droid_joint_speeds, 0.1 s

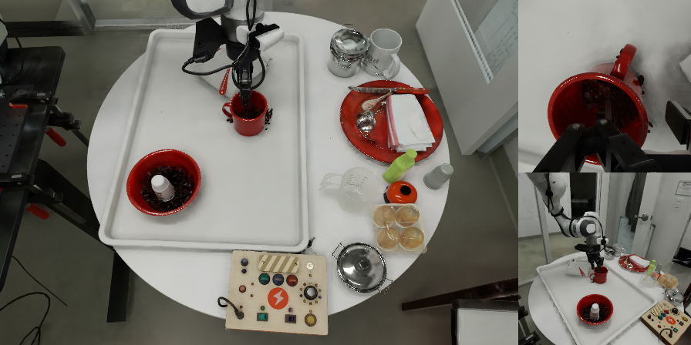R joints 30 56 -19 -93 8 142 12, 642 115 73, -3 -21 -98, 0 98 -21, 50. Camera 643 -440 741, 2 45 -89, 100 -7 -1

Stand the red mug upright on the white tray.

[0.01, 0.00, -0.01, 0.00, -0.01, -0.02, 0.01, 0.40]
